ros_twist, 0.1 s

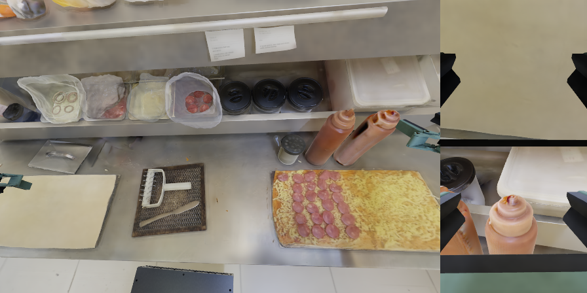R 584 -683 276, 91 24 -35, 25 -97 0, 73. L 424 454 104, 4 0 -100, 17 -99 1, 75. Camera 290 -275 624, 52 10 -85, 7 -99 -8

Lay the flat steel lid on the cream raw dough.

right_twist: {linear: {x: 0.000, y: 0.000, z: 0.000}, angular: {x: 0.00, y: 0.00, z: 0.00}}
right_gripper: {position: 0.075}
left_twist: {linear: {x: 0.153, y: -0.015, z: -0.020}, angular: {x: -0.15, y: -0.31, z: 1.39}}
left_gripper: {position: 0.075}
